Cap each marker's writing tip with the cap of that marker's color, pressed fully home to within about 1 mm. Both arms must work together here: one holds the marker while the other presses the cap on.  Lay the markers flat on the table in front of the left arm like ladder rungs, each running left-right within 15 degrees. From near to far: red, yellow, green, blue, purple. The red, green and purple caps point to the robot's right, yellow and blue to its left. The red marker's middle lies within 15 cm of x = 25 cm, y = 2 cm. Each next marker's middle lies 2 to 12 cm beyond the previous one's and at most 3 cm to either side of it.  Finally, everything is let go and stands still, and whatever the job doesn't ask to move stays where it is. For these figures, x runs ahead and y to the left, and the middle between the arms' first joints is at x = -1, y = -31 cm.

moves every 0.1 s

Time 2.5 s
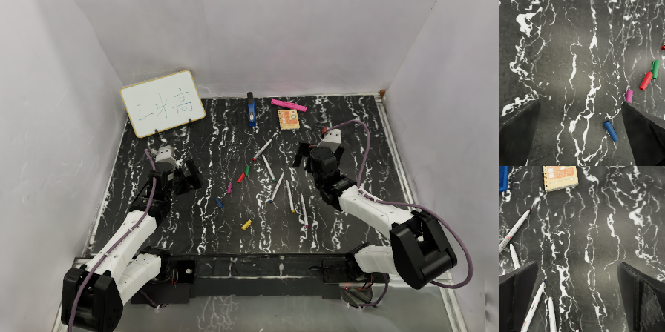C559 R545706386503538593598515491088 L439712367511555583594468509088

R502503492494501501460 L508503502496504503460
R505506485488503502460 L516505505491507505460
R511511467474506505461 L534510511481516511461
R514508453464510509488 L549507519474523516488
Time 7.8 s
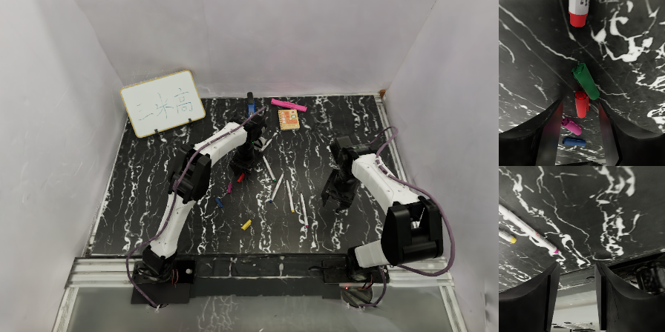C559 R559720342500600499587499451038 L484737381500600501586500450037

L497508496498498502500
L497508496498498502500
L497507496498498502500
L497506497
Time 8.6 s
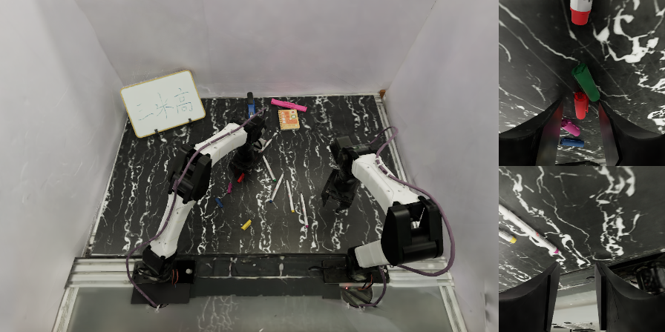C559 R559720342500600499587499451038 L483738380500600500587500451037

L499504500499500500462
L499504499499500500462
L499504500499501501475
L498503500499501501488
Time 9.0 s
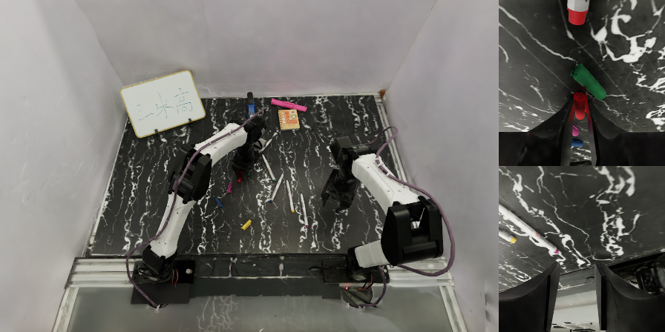C559 R559720342500600499587499451038 L484738380500600499587499452012

L498503500499501501488
L498503500500501501488
L498503500
L498503500
L498503500
L498503500
L498497500
L498491501
L499478498
L501464496
L511461481
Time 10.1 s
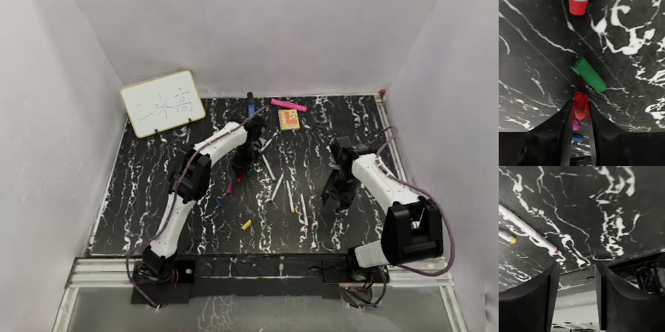C559 R559720342500600499587499451038 L483736379499600498587500452012

L522464465
L533475441
L540477426
L544479423503500498490
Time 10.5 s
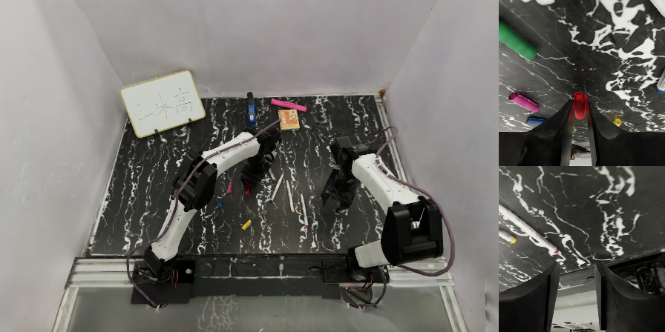C559 R559720342500600499587499451038 L493733361495600495585502448012

L547481428504498496490
L542490443505496495490
L536498454505495495490
L523504474504494495490
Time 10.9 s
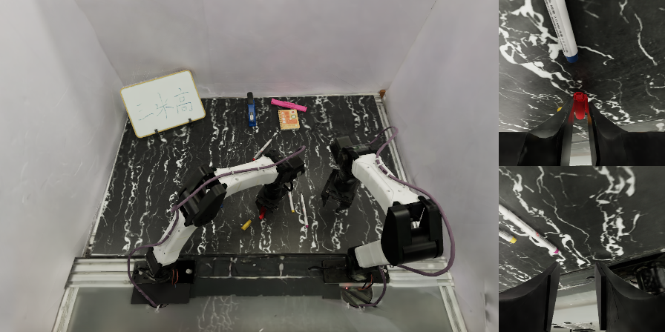C559 R559720342500600499587499451038 L505736340494600496584503446012

L515506490504495494490
L509500502504495494490
L507496505503497494490
L506495505503498495516
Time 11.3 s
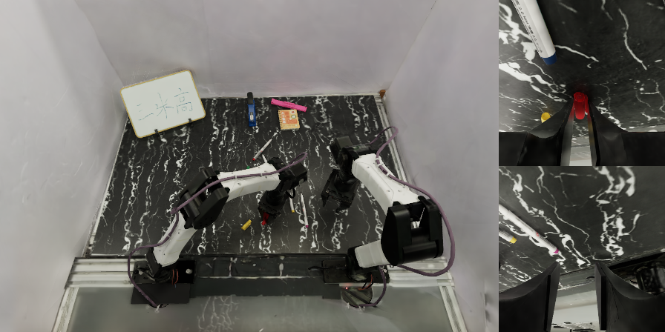C559 R559720342500600499587499451038 L506738338495600497586503448013

L506495505503498495516
L506495505503498495515
L506496505502499495500
L506496505502499495500
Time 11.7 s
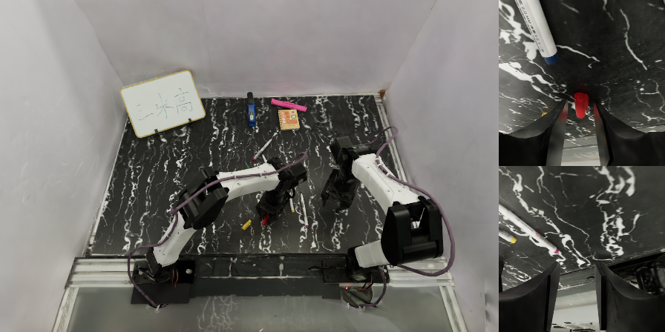C559 R559720342500600499587499451038 L506738338495600497586503449027

L506496505502499496500
L506496505502499496500
L506495505502499496500
L506493505502499496500
L506483505502499496500
L506473505502499496500
L506464518505500494508
L505454530507500493508
R490502500 L502455554511502491506
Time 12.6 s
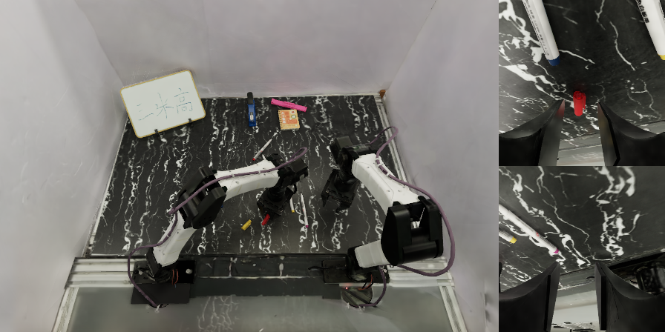C559 R559720342500600499587499451038 L509734342500600500587500451035

R480503500 L496460573514504490500
R456506500 L492468586518506490500
R436509501 L492474593520508489500
R421510503 L497479596522510489500
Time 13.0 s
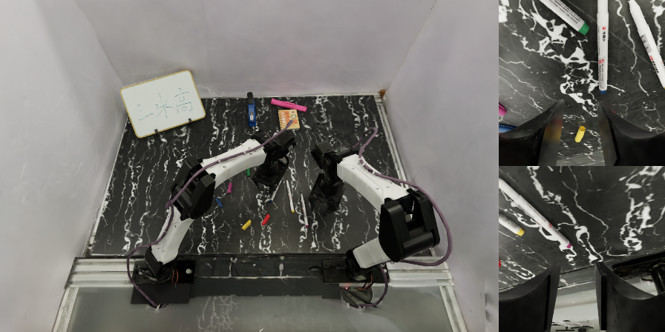C559 R546723339502600495589496455038 L506727366511598514587497451035

R414508509504505501500 L501482597523511488500
R412506513505507502500 L503487598523511489500
R412506513505508503500 L503489598523511490500
R427504511505508503500 L504487593521510490500
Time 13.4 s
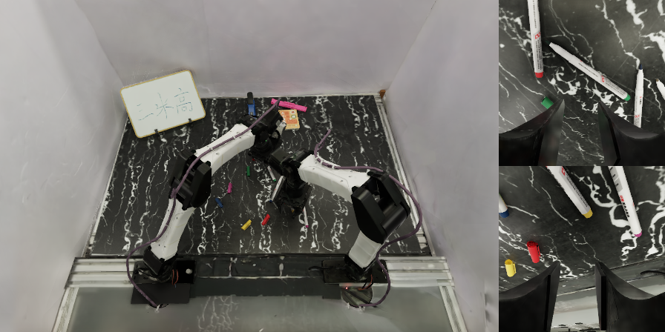C559 R521727339503600496590496456038 L504726394521593531585498447035

R442502508504508503500 L505484586521510490500
R465498507503507502500 L506484562516509492500
R481495507503506502500 L507485540512509494500
R490495506502504502500 L509486521508508496500
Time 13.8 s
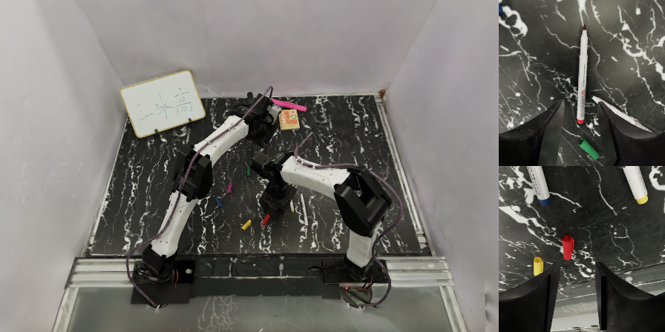C559 R510729340502600498588497452038 L503725411528587541583500445035

R493495505502502502500 L509486512506507497500
R494495504 L509487509505506497500
R494495504 L509488508504505497500
R494495504 L508488508504504497500
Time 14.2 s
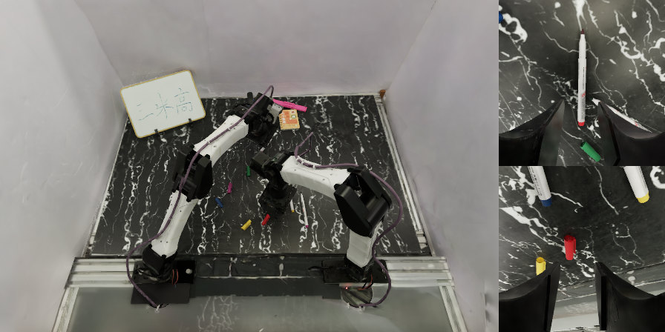C559 R510728340501600498587498451038 L504725412529586542582500443035

R495495504 L508488508504504497500
R497497502 L506490506504503498500
L503494504503502499500
L502498502
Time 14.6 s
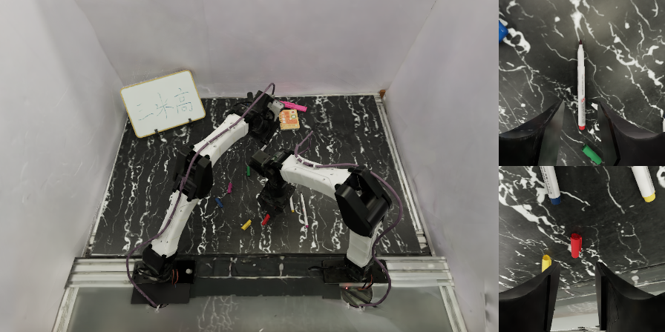C559 R509727341500600499587500450038 L505722414532584544580500440035

hold
hold
hold
R497510499500503499500 L502511503
R494519498500506499500 L503524506
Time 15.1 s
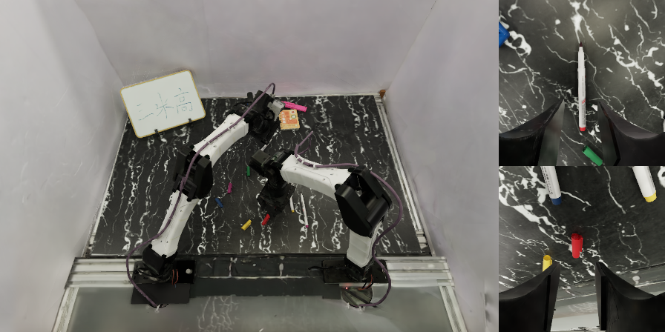C559 R508728341499600500586500449038 L506722414533583545580501440035

R494525498500506499500 L503534505
R498530497499504498500 L501543502
R503529496498502498500 L498541497497499502500
R505525496 L498533497497499501500
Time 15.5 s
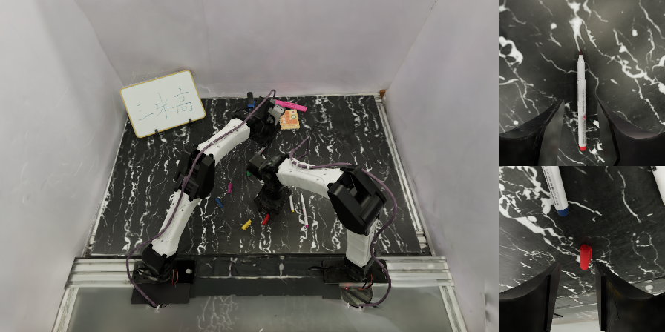C559 R506733342499600500584501446038 L507730416533583545580501440035

R505522496 L499524498
R505520496 L498519498
R506517495 L498517496
R506514494498500497500 L497517495497499502500
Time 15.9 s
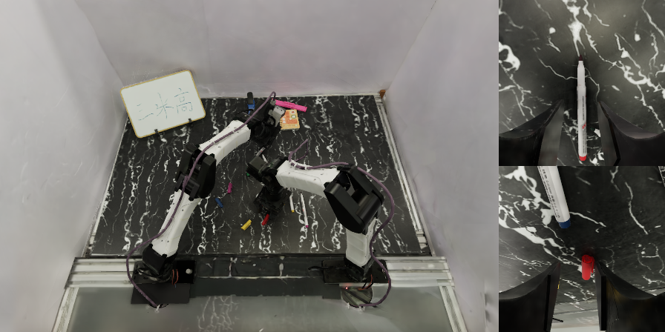C559 R505736342498600501584502446038 L508732417534582546580501440035

R507511493498500497500 L496516494497499502500
R507510493498500497500 L495516493497499502500
R508510493498500497500 L495515494497499502500
R508510493498500497500 L495514493497499502500
